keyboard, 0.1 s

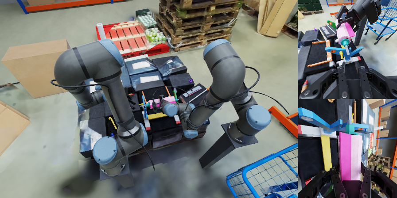R 88 951 690, -14 70 70, -14 -72 68, 69. L -124 942 653, 69 72 -3, -3 -1 -100, 40. Camera 1146, -1 79 61, 100 1 0

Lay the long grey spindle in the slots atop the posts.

R> f1 x1
